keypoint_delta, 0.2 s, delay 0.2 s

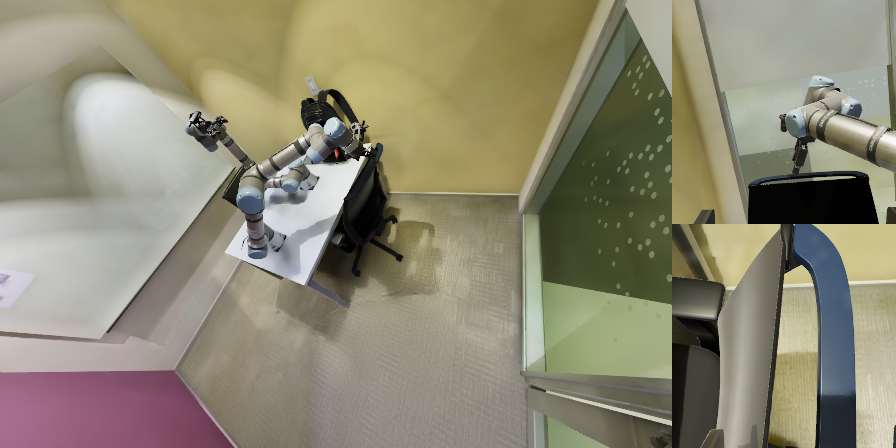R -127 653 866, 18 91 38, 90 0 -43, 87. L -846 294 1128, 93 14 -35, -37 16 -92, 87. Camera 978, -34 74 58, 91 42 0

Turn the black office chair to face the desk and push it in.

R497485493496500502504500498 L500500500500500500500500500
